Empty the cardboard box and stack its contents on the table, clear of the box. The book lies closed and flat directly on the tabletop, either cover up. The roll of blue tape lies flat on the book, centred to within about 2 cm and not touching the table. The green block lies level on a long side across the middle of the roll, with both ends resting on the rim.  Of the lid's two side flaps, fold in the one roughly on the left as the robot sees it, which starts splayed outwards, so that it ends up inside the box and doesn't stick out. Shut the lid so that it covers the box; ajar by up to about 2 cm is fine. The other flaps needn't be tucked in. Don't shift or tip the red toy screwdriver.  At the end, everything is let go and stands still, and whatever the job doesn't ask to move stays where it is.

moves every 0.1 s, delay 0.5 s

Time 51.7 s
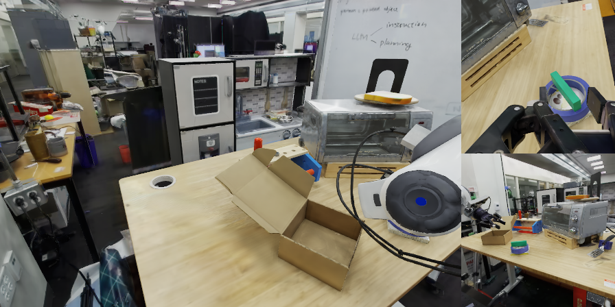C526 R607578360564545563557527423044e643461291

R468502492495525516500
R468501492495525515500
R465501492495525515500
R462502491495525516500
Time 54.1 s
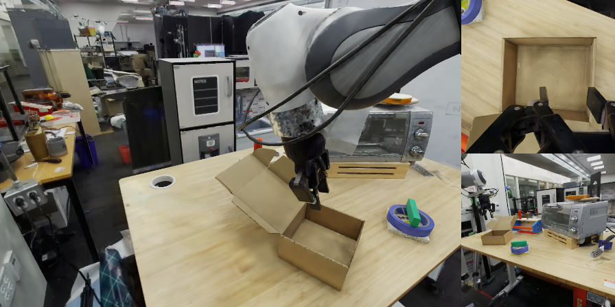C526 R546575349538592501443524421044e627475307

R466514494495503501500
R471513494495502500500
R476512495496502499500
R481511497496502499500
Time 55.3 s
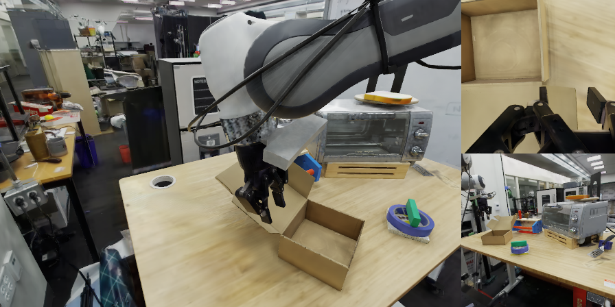C526 R522580344530595496435517426044e613489311

R498506502
R499506502
R498506502
R498505501
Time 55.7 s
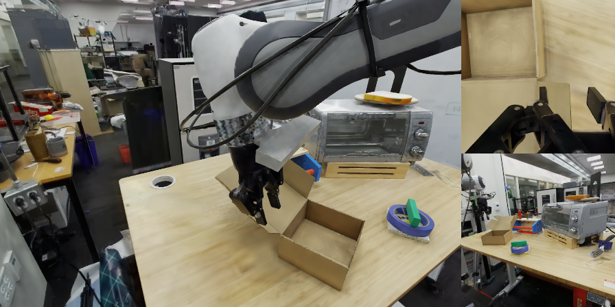C526 R520580344530595495435517426044e611491311

R498502500
hold
R500498499
R501498499
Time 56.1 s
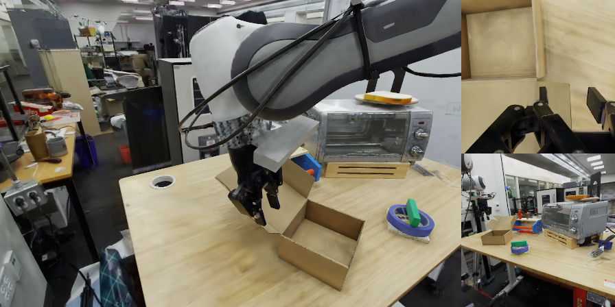C526 R520581344531595495435517426044e611493311

hold
hold
hold
hold
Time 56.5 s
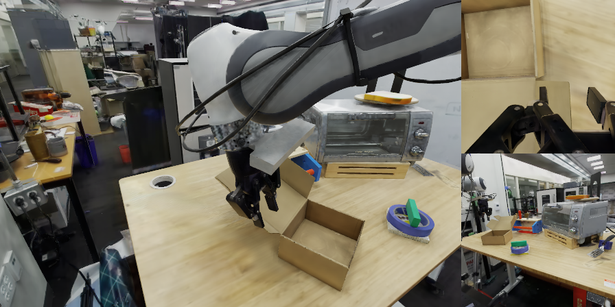C526 R519582344532595494435517426044e609495312

hold
hold
hold
hold
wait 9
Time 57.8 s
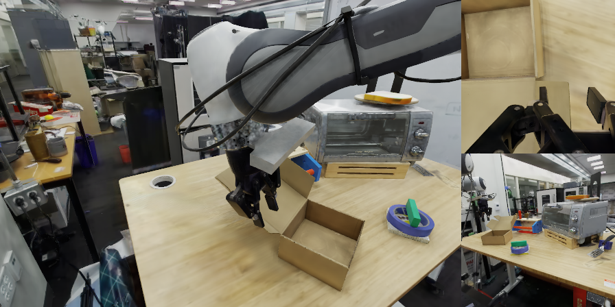C526 R519582344532595494435517426044e609494311

R496515505
R493529510500500502500
R490538514500500503500
R494536517500500503500
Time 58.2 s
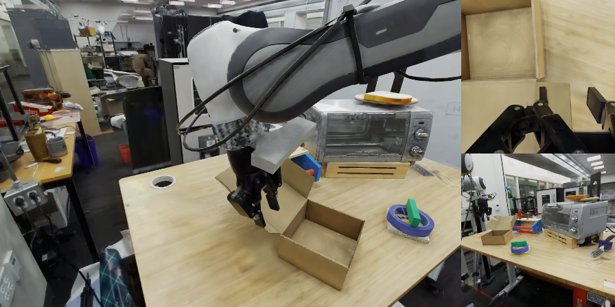C526 R520582344532594494435518426044e610494311

R498529520
R503513518495496507500
R506500516490493511500
R508492512486492513500
R511488509485492512500
R510489506487492511500
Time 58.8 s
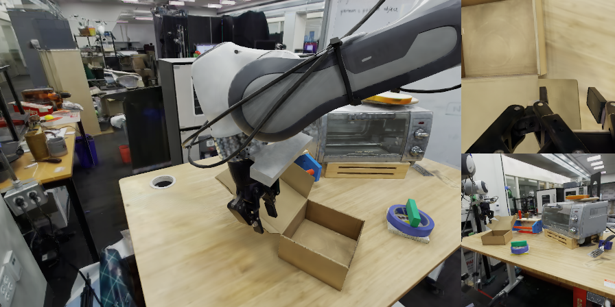C526 R520590347531595494434517427044e609496313

R505494501492494508500
R502497498493495507500
R500498497494495507500
R500498499493494507500
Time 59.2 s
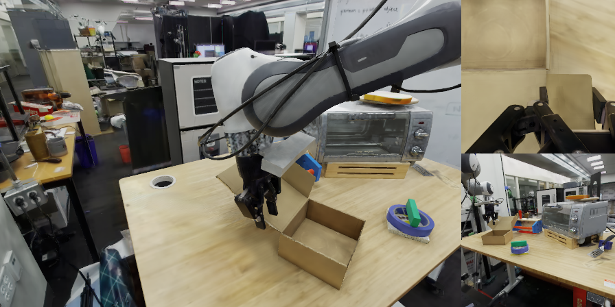C526 R522591353524596487436505423044e613494317

R501497502492494508500
R501496504492495508500
R500497503494496506500
R497498501497497505500
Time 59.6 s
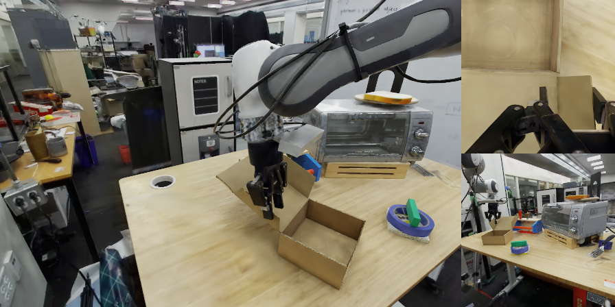C526 R525589355518596478440493420044e619491321

R495498498499498503500
R494499496499498503500
R494498496499499503500
R494499498
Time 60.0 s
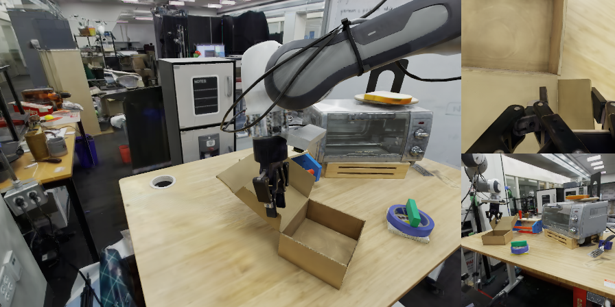C526 R527588356514595472444484419044e621490322

R496499499
R498499500
hold
hold
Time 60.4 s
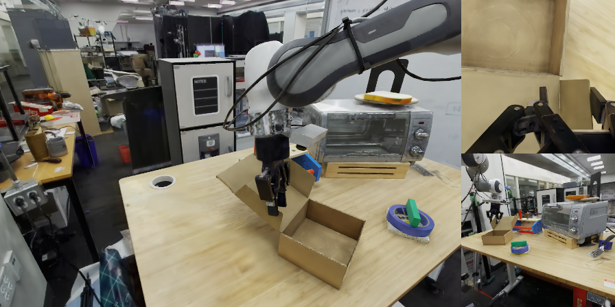C526 R528588356513595471445482418044e622490323

hold
hold
hold
R500500500501500500460
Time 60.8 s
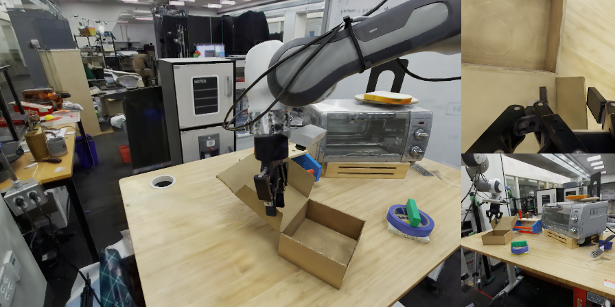C526 R526588356511595470446481418044e622490324

R500500500501500500460
R500500500500500499460
R500500500500500499468
R500500500500500499476
R500500500500500499485
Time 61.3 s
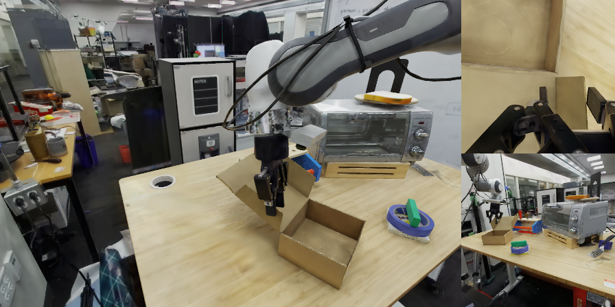C526 R526588356511595470446480418043e622490324

R500500500500500499494
hold
hold
hold
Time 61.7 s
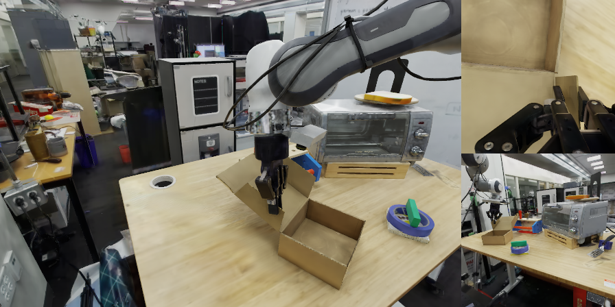C526 R526588356510595470446480418011e623490324

hold
hold
hold
hold
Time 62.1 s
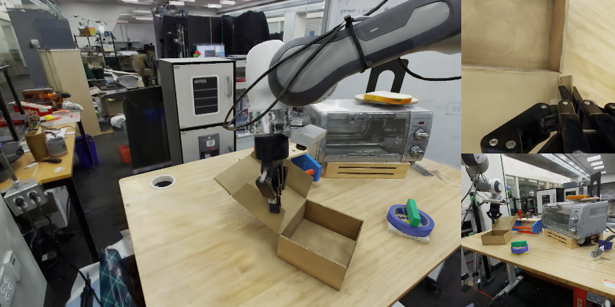C526 R526588356510595470446480418003e623490324

hold
R499500502
R499501502
R499501502
R501501500504500505497
R504500498508500510497
R507499496512500514497
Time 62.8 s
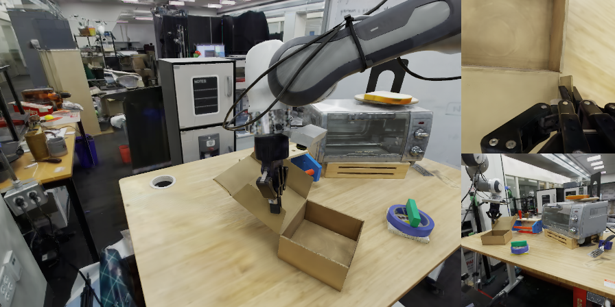C526 R527588355511595470446480418003e622490323

R515496492513500516497
R521496488514499517497
R525496486514499518497
R527497485513498518497
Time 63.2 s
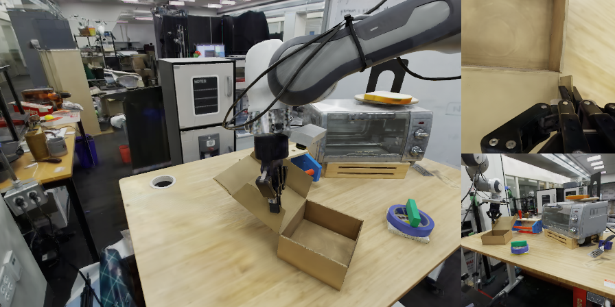C526 R526588356509595471446480418003e623489323

R529497484513498518497
R526498486510499513497
R526498487509499511497
R524499488510499512497
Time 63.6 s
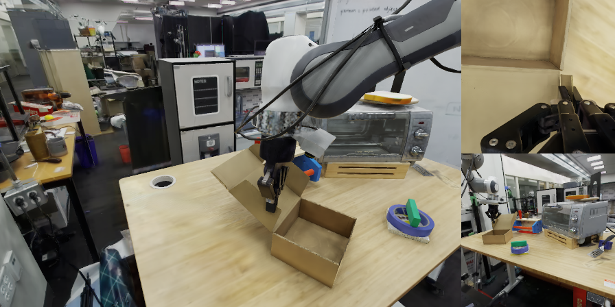C526 R524587356495598483448483416003e629480318

R521499490509499511497
R521499490510499512497
R521499490510499513497
R521500491510499512497
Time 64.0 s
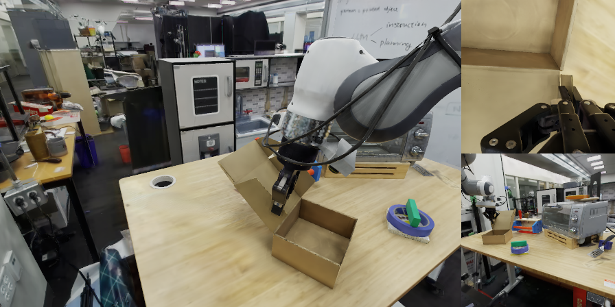C526 R527587354480598494451485414003e636471311

R520499492507499508497
R518499494505499504497
R516499495503499502497
R514499497502499501497
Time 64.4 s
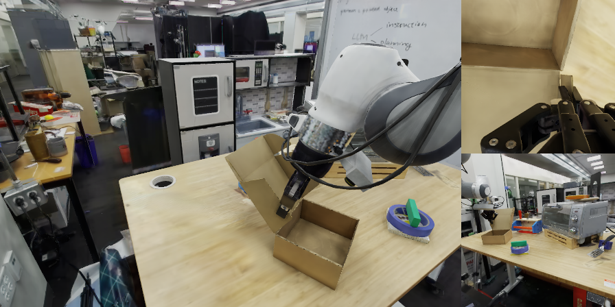C526 R529587352469595503452487413003e640468307

R513499497
R512499498
R511499498
R508498498
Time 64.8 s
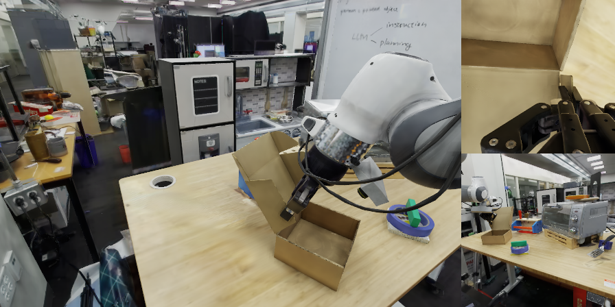C526 R530587351463592508453488413003e641466304

R504498498
R501499499
hold
R497500501
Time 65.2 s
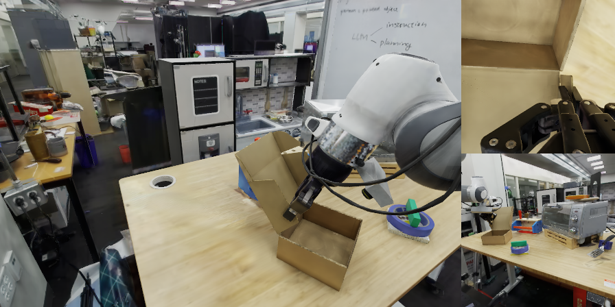C526 R532587351462592508453488412003e642465304

R497500501
R497500501
R497500501
R497500501
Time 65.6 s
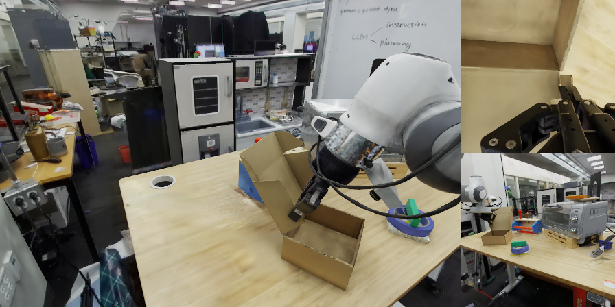C526 R534587350462592509454489412003e644464302

R497500501
R497500501
R497500501
R497500501
R498501500
R498501500
R499502500
R499502500
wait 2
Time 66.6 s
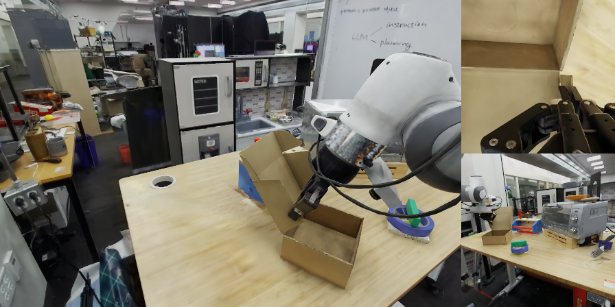C526 R534586350462592509454490412003e644464302

R500501499500499500525
R501501499500499500525
R501501499500500500523
R501500499500500500515
R501499500500500500507
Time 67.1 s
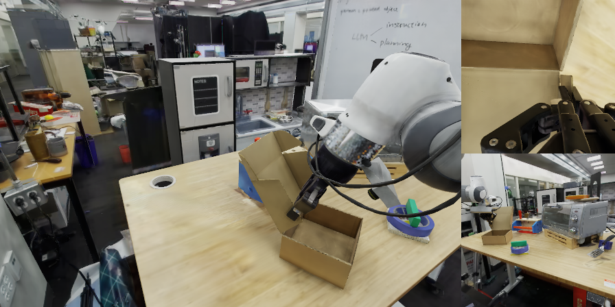C526 R534587350461592509454489412003e643464302

R501499500
hold
hold
hold
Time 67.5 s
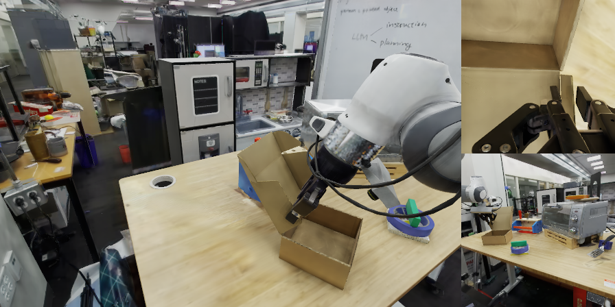C526 R534587350462592509454489412025e643465303

hold
hold
hold
R501500500497499493500
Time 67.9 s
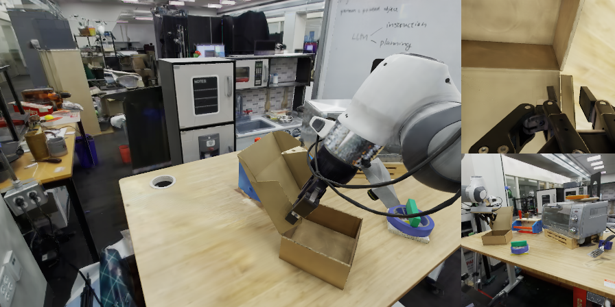C526 R534587350461592509454489412028e643465303

R502500499494499487500
R502499500491498481500
R500499502490498478500
R498501504493499483500
R496504506496501489500
R497508506499502494500
R500508505500502495500
R501507505501502496500
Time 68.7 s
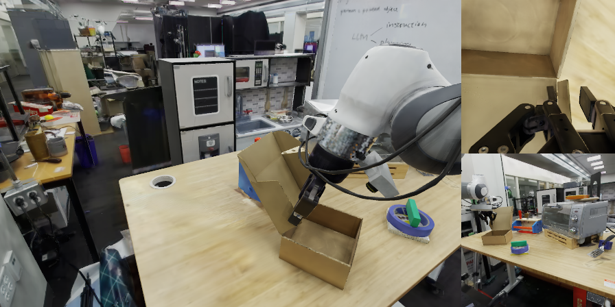C526 R535586349472596501455488411028e643465303

R502505505501502496500
R501503504501502497500
R500502502
hold
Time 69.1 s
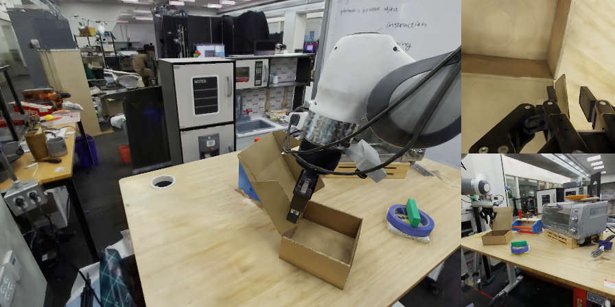C526 R534586349480598495456487411028e641466305

hold
hold
R501500500500500500472
R501500500500500500472
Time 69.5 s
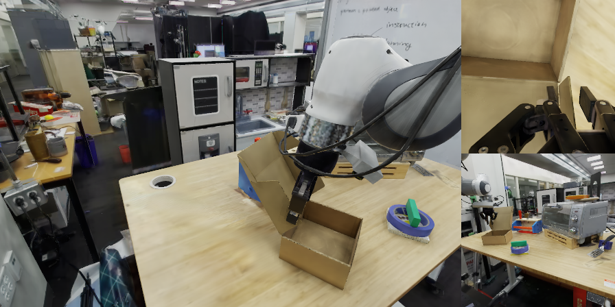C526 R534587350483598496455489412028e640467306

R501500500500500500475
R501500500500500500484
R501500500500500500492
hold
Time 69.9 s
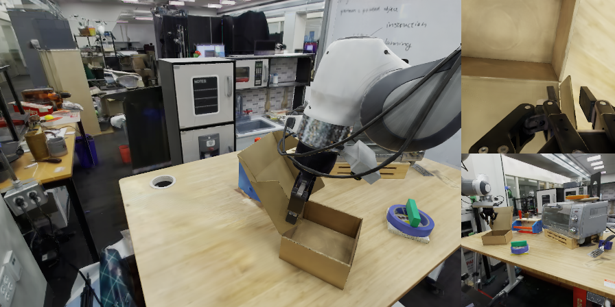C526 R534587350484599496454489412027e639468307

hold
hold
hold
hold
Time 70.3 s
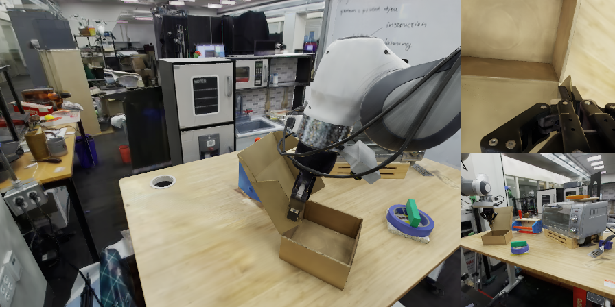C526 R534587350484599497454489412004e639468307

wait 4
R503501498505500506497
R506502496509500511497
R509503493513500516497
R514504491515499518497
R515503491511499513497
R516503491511499512497
R515504492511499512497
R513504494510499512497
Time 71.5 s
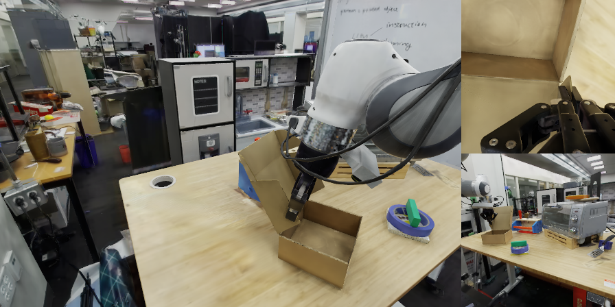C526 R533588350478598500454490412003e640467305

R512504493510500512497
R512505493510500513497
R512505493510500512497
R511503493507500509497
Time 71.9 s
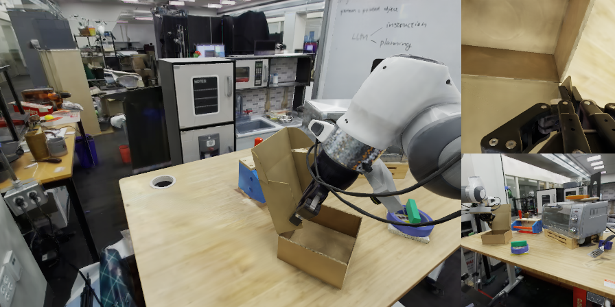C526 R535589349464593511455494411003e643464301

R508502495504500505497
R506500497501501503497
R504500498
R504500499
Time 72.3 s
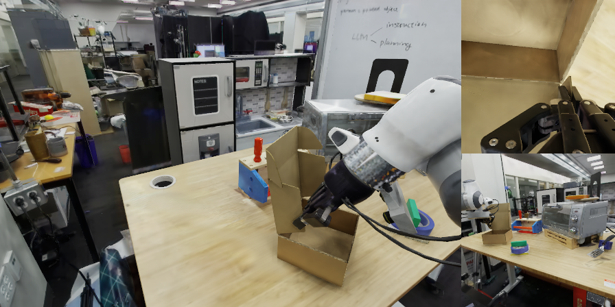C526 R537590348453586520457497410003e641464299

R503500498
R503499499
R502499499
hold
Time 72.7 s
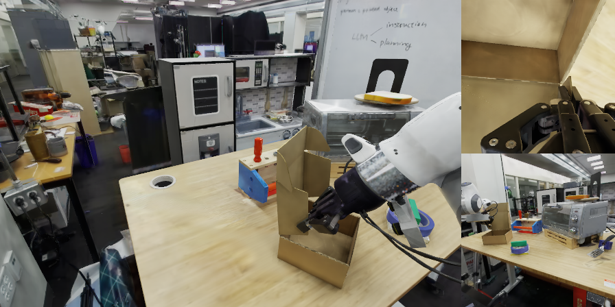C526 R538591347449583524457499410003e639464297

hold
R500499500501500500540
R500499500501500499540
R500499500501499499540
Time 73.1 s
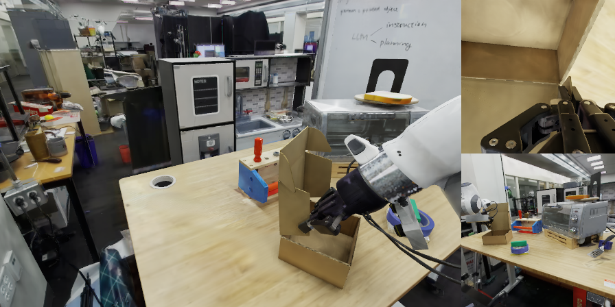C526 R539591346448582524457499410003e639464297

R499497501501498500540
R499497502501499500540
R500498502501499500540
R500498501501499500540
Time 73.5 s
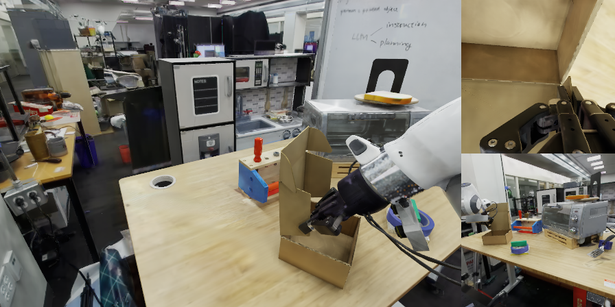C526 R539591346448582524455498410009e639464297

R500499501500499500538
R500500501500500500530
R500500501500500500521
R499501499500499500513
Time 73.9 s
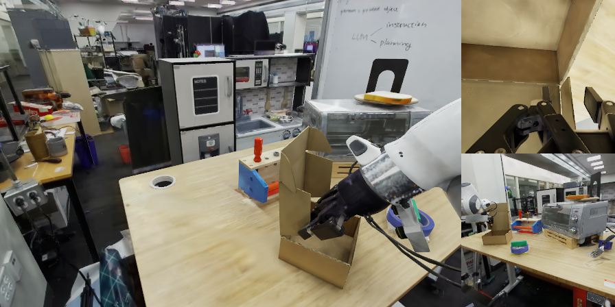C526 R539591346448582524456499410042e639464296

R499501499500499500505
hold
hold
hold
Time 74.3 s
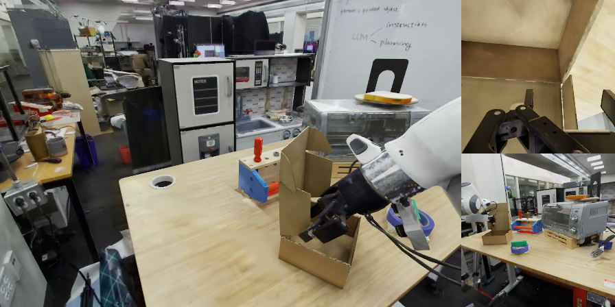C526 R539591346448582525456499410075e639464296

hold
hold
hold
hold
